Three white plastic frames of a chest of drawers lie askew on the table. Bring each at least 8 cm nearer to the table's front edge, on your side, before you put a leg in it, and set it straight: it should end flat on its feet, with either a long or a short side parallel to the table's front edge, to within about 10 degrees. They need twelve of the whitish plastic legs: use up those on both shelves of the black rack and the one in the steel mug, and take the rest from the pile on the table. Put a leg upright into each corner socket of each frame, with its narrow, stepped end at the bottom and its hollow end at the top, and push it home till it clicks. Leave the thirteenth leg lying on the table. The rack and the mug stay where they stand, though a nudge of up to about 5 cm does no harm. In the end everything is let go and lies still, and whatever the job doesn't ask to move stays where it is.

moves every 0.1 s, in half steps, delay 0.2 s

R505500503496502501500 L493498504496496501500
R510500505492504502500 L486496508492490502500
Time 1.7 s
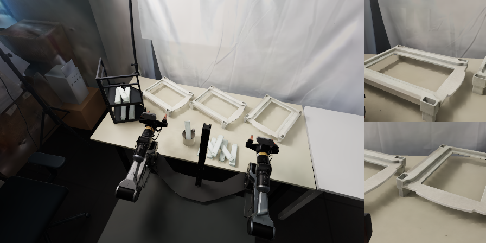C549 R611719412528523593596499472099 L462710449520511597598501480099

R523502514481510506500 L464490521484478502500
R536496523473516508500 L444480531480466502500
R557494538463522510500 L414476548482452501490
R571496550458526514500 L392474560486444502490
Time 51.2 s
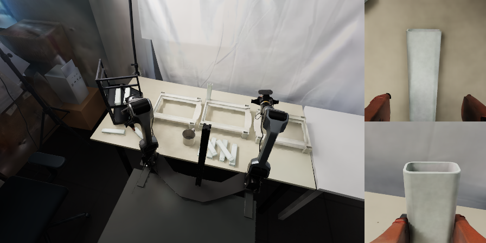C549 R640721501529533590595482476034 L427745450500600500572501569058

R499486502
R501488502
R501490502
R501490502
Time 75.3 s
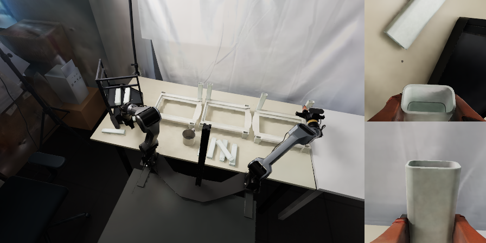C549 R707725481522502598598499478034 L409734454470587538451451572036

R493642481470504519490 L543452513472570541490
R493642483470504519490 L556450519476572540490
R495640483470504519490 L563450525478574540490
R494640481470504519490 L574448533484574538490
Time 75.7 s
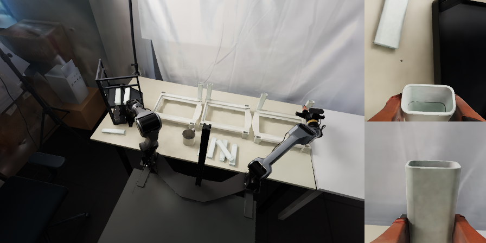C549 R707725481522502598598499478034 L415728456465586537495459591036

R493642481471504521490 L579446538485574535490
R493642481471504521490 L586444544489574534490
R493642481471504521490 L591444549491574534490
R493642483470504519490 L593444556493572535490
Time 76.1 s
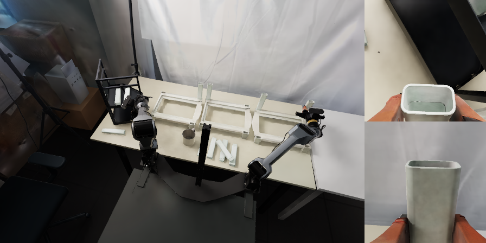C549 R707725481522502598598499478034 L428721462466583543541472587036

R495640483470504519490 L595444564494570537490
R493642481471504521490 L592448582492568538490
R493642481471504521490 L590450595492566538490
R494642481470504519490 L581454614491560534490
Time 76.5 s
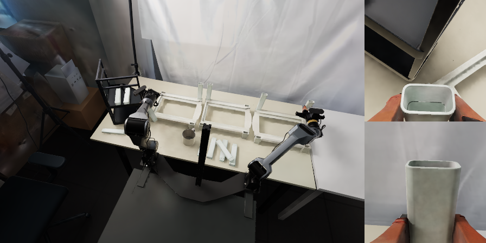C549 R707725481522502598598499478034 L444713473472580553577486562036

R493642481470504519490 L574456628492554531490
R493642481471504521490 L557462640493550525490
R493642481471504521490 L546466645493548521490
R495640483470504519490 L530470649496546516490
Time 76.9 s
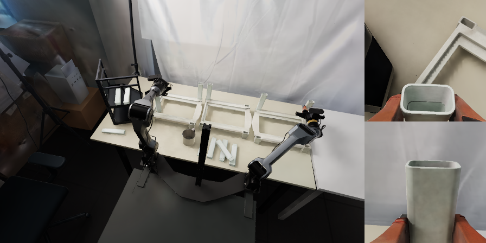C549 R707725481522502598598499478034 L458706493477578558595504532036

R493640483470504519490 L521472652499546513490
R493642481470504519490 L512478651505546509490
R493642481471504521490 L508480652510548507490
R493642483471504521490 L506492636514544506490
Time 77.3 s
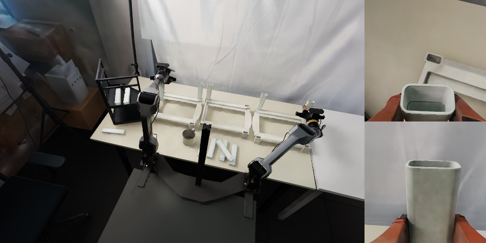C549 R707725481522502598598499478034 L465703520486578561599514505036

R495642483470504519490 L504498624518542505490
R493642481470504519490 L503516584516528504490
R493642481470504519490 L501530554513518501490
R493642481471504521490 L497528526510506497490
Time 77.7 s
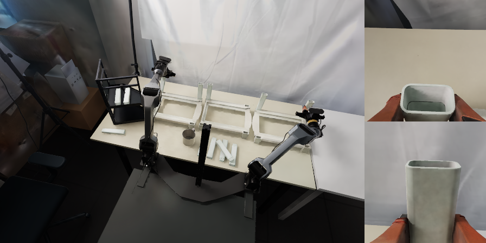C549 R707725481522502598598499478034 L466706541499575566596518481036

R495642483470504519490 L497524511508502498490
R495642483470504519490 L495510504
R493642481471504521490 L495496504
R493642481471504521490 L493488504
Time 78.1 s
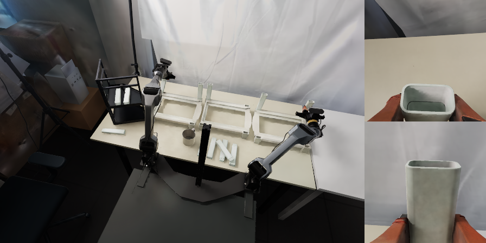C549 R707725481522502598598499478034 L467713546503573568595519475036

R493642483470504519490 L494486502
R493642483470504519490 L494486502
R493642481471504521490 L494486502
R494642481471504521490 L494486502
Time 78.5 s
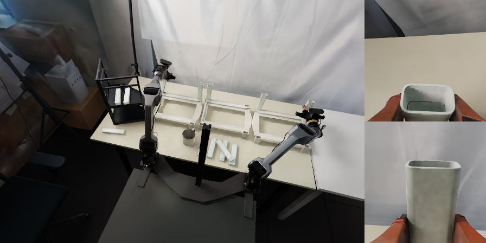C549 R707725481522502598598499478034 L467714546503573568595519475036

R493642483471504521490 L496488499
R493642483470504519490 L498490499
R493642481470504519490 L499490498
R493642481470504519490 L500494500
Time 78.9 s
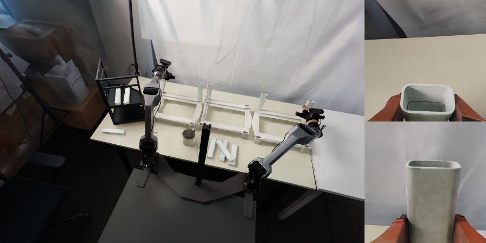C549 R707725481522502598598499478034 L466713546503572569595519476036

R493642483470504519490
R493642483470504519490
R494642481470504519490
R495630483474504518490 L502514499498500499490
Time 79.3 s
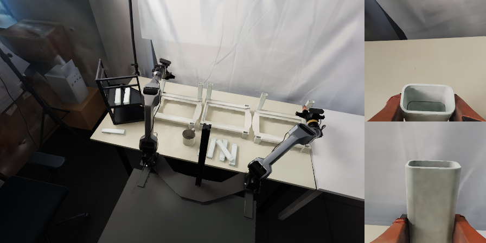C549 R707725481522502598598499478034 L466712546503572569595519476036

R496618485476504517490 L502530499495498497490
R498588486483504513490 L502536499493498498490
R501558489488502510490 L499538498492498500490
R504536493493502506490 L506530507494498500490
R507514494499502502490 L510526514494498500490
R507508494 L520528517494498500490
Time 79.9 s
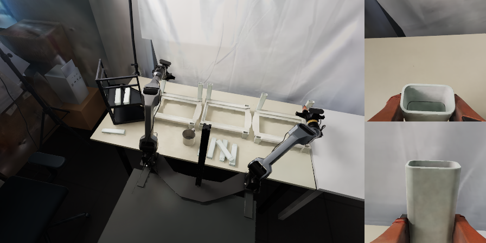C549 R707725481522502598598499478034 L466714546503573569596518477036

R509502495501502502490 L527528513494500500490
R509504495501502502525 L533528505492500502490
R507506496501502502525 L534528501492500502490
R507506496501502502520 L530526497494500500490
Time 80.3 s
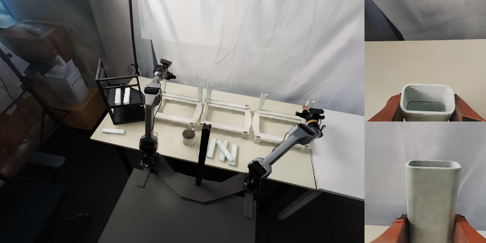C549 R707725481522502598598499478036 L468715549503572569596517478036

R505508496 L527526494494500500490
R501510483 L516520491498500499490
R497510470 L509520489499500496490
R488512443 L493520481504500486490
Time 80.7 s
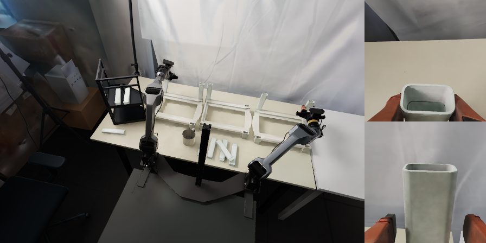C549 R708724481523501597597499477057 L471716549503573569596518477036

R480508424496502501500 L476520476509502481490
R455512423484506501500 L465520473511502474490
R433518432469510501500 L457522473511502474490
R398528448452512499500 L454526471512502476490
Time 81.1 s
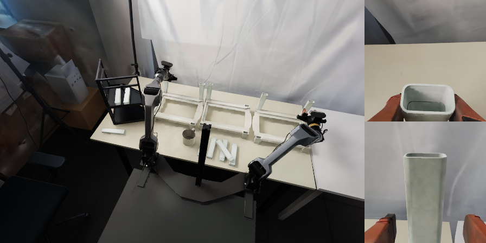C549 R706725472524503597597500476057 L470716546509568573596513476036

R376540461437516499500 L453534468510502478490
R358546470431516499500 L470562469496504487490
R354548471430516497500 L489590470484506494490
R355546467432512497500 L506606469475508499490
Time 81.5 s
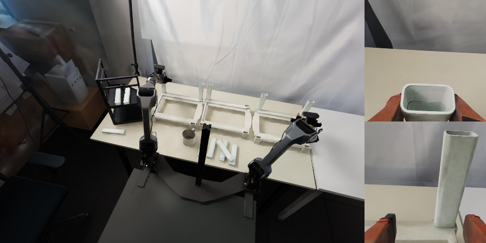C549 R691726462532526591595493469057 L463716543519558579597500477036

R355546460434510496500 L511618466469510501490
R354546455435504498500 L511616468469508501490
R350546449437500499500 L510612468471508500490
R349542446440496501500 L508610469471508500490
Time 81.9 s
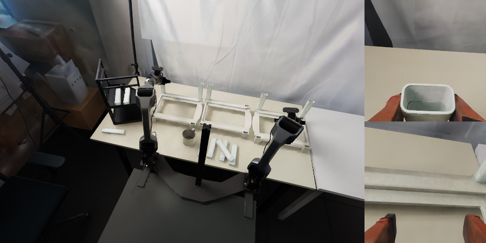C549 R666730458538555575592478469057 L461717542520557580597499477036

R348540442440492503500 L510610470471508500490
R344538436440486507500 L508608471471508502490
R343536433441484511500 L508610469471508500490
R342534429443480512494 L508610469471508500490
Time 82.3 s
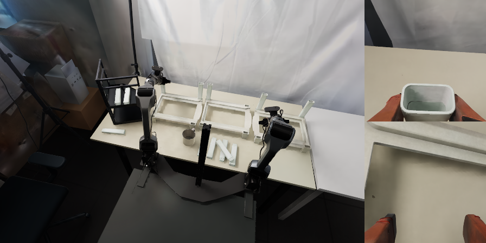C549 R641733452536574556593469481057 L461717542520557580597499477036

R344528428446478514494 L508610469471508500490
R345522430448476513500 L508610471471508500490
R347518430448472513500 L508610471471508500490
R346516428450470514500 L508612469471508500490
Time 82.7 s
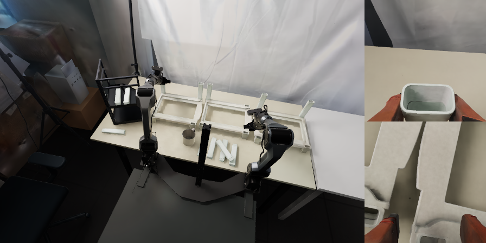C549 R615737442525590536596473501052 L461717542520557580597499477036

R348516427450468514500 L508612469471508500490
R349518425451468512500 L508610469471508500490
R355518423451468512500 L508610471471508500490
R376516430459472508500 L508610471471508500490
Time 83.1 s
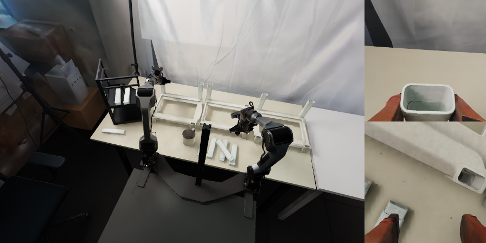C549 R588738432512598516596485523052 L461717542520557580597499476036

R395514439464476506500 L508612469471508500490
R430512453473482501500 L508610469471508500490
R455510465479488500500 L508610469471508500490
R481510476487492498500 L508610469471508500490
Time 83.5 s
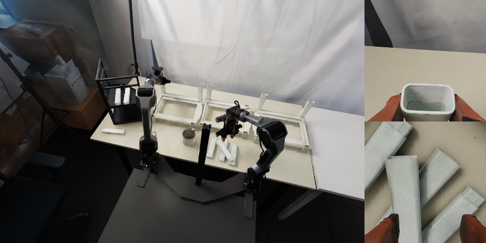C549 R567739424503600500592497539052 L461717542520557580597499476036

R495510483491496496500 L508610469471508500490
R502510487493498496500 L508610469471508500490
R505510488492498494500 L508610471471508500490
R505510488492498494500 L508610471471508500490
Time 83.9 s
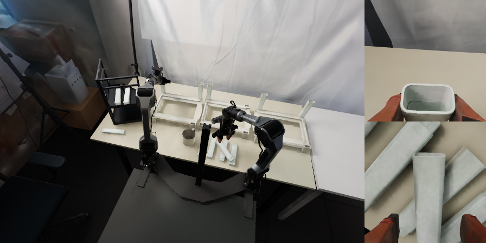C549 R562739422502600496591500542052 L461717542520557580597499476036

R505510488492498494500 L508610469471508500490
R506508492494498495500 L508610469471506500490
R505504494 L508612469471508500490
R503502497 L508610471471508500490
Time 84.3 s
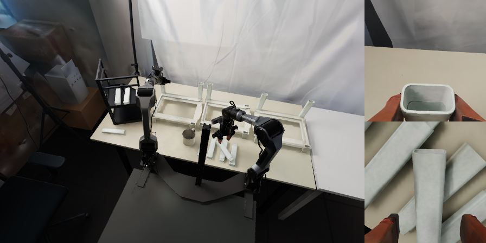C549 R563740421503600493591500542052 L461717542520557580597499476036

L508608471471506500490
L508610469471508500490
L508610469471508500490
R502514499502500501500 L507594473475506501490
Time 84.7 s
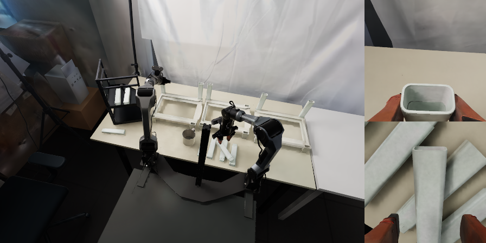C549 R563740420504600492591500542052 L461717542520557580597499476036

R500526500 L505578480480506502490
R501550502507498504500 L503546489488502501490
R498566507512496505500 L499512498498500499490
R498570507512498507500 L500504500500502500490
R496564507512498505500 L499496502502500501490
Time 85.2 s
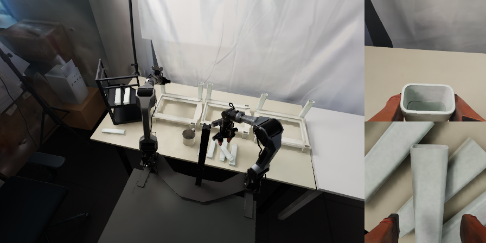C549 R564745419504600493590500543052 L461717542520557580597499477036

R496550507510500505500 L499498502500500500525
R496540507507500504500 L499500502500500500525
R498524507505500503460 L501500502500500500521
R499512504505500503460
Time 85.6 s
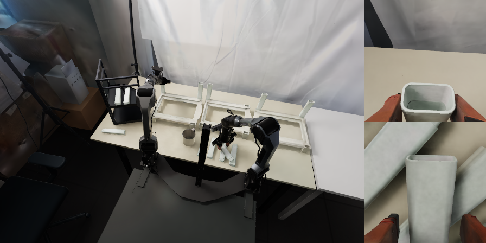C549 R564755419502600497590499544052 L461717542520557580597499476047

R499504502502500501462
R499504502502500501466
R499504502502500501466
R499504502502500501466
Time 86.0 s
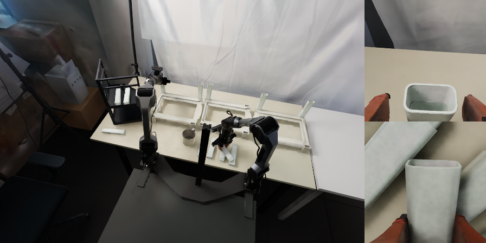C549 R563756420502600498590499544034 L461717542520556580597499477059

R499504502 L501490496
L499478490
L498448478
L494420466
L500416448499496498500
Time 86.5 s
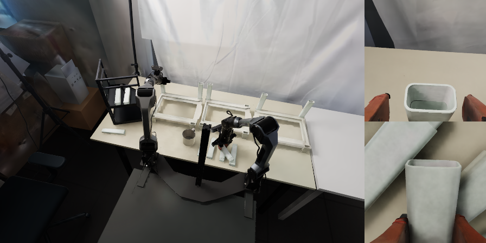C549 R563756420501600498590499544034 L461715541519557580597499477059

L504426434499492496500
R501488502 L517452399498484486500
R501474502 L531476368495480476500
R505444511507500502490 L536494348496474464500
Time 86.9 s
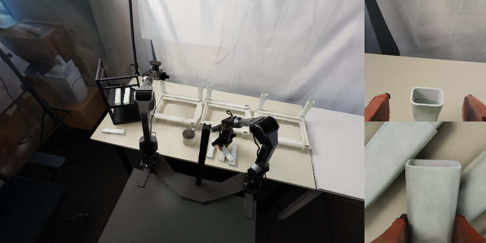C549 R563756420501600498590499544034 L460702535518555581598500479059

R509416523509500504490 L531498346498470457500
R529402565525502507490 L514502352502466448500
R550400600536506510490 L501506358500464442500
R570408628549508511490 L484510378498460436500
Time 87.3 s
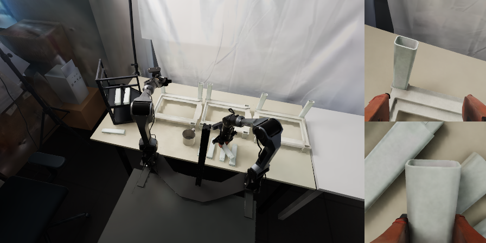C549 R564749422500600502590499544034 L465698508515554583598479496059

R576412642557508511490 L472512396495456431500
R579416652563510509490 L460514420493454431496
R580416656565512508490 L455516432490452430500
R582416655567514508490 L454520440488452429500
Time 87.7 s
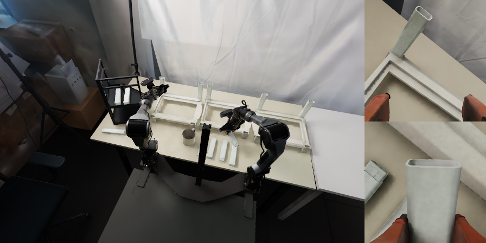C549 R574737441494597525592495539034 L462698488513549586584448517059

R584418655567516508490 L453524445488452429500
R585422652566520506490 L453526451490452430500
R587422652566522506490 L454526455490450430500
R591420649566526504490 L453524459493450431495
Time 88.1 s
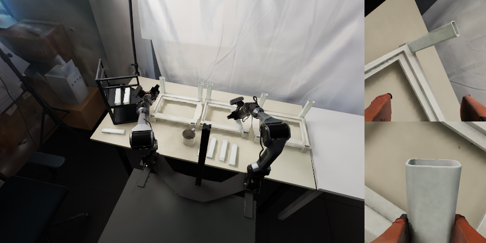C549 R587727465494582557595487529034 L453699479506549587550423540056

R594418646567530502490 L452524464495448431495
R597420641566536500490 L452524470495450431500
R598420638568540499490 L453524474497450430500
R593436621563540496490 L451522481499450432500
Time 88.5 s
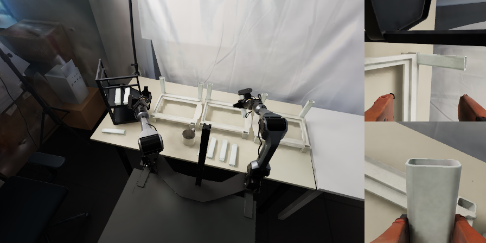C549 R601719488502559581598482511034 L444701472498550587505413550052

R589452606557540496490 L450522485501450431500
R564486571543530496490 L448522494502452429500
R544514544530520497490 L448522498502452429500
R523522521518510499490 L447524505504454426500
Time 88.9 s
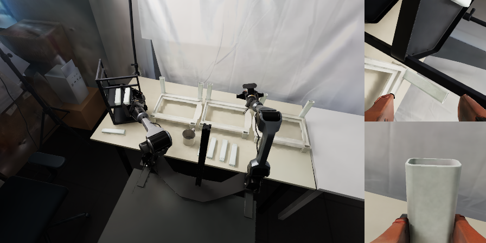C549 R614714508520532593597481486034 L435702469490551586460419543052

R510518512513504501490 L445520510506456426500
R504502507508502500490 L442516515510458424500
R501490504506502500490 L440512517512458426500
R501484504506500500490 L443512518514460425500
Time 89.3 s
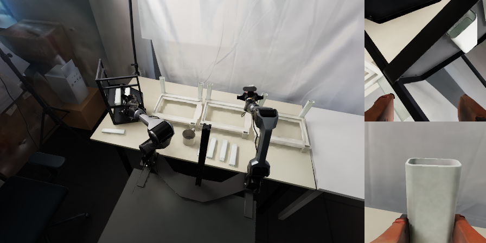C549 R618720511526525593596481478034 L425705469486553583422442524052

R503482503506500500490 L443512518514460427500
R503482503 L452510516515468435500
R502484501 L461508515513474444500
R502486501 L474506512511482457500
